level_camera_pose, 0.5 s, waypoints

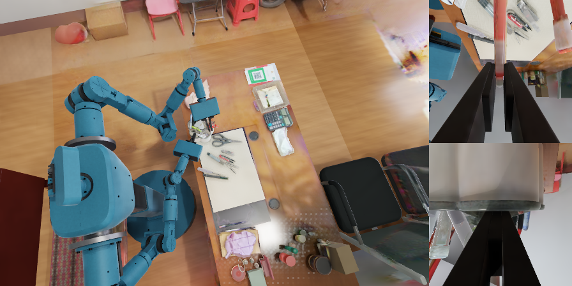R -113 1266 457, 25 37 89, -96 0 27, 0. L -21 1164 461, 25 64 -73, 95 0 32, 7. Camera 1362, 0 95 31, 100 0 0
R472816364525537589404500527000 L495791365525564427595500532007

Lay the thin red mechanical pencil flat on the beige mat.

R472816364526538589404500528000 L497774355525564427595500532000
